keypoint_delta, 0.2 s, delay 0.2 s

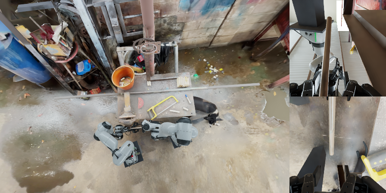R -10 1828 175, 16 98 12, -13 -10 99, 50. L -165 1929 177, 89 -45 10, -12 0 99, 49. Camera 1889, -5 96 28, 100 6 0

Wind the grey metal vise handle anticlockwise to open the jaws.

R499564498499499492500501501 L457498482515536503514536494
